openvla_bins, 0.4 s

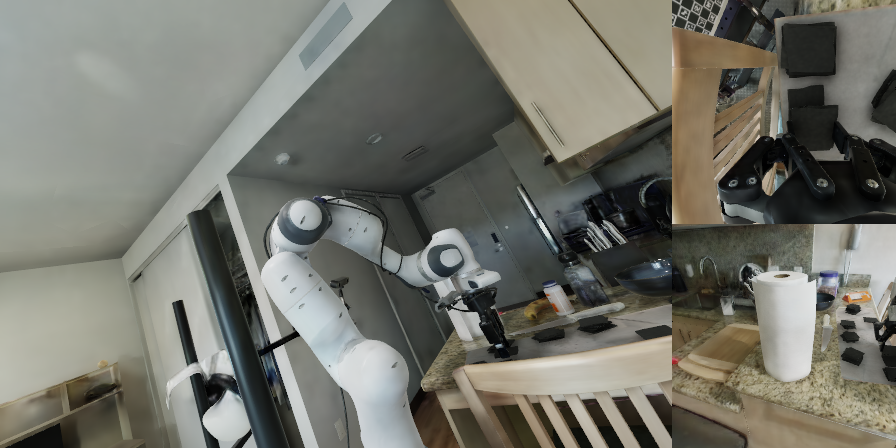R 445 332 724, 35 90 -26, 58 1 81, 49. Camera 346, -38 -90 22

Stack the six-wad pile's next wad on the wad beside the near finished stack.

129 137 125 124 122 130 110
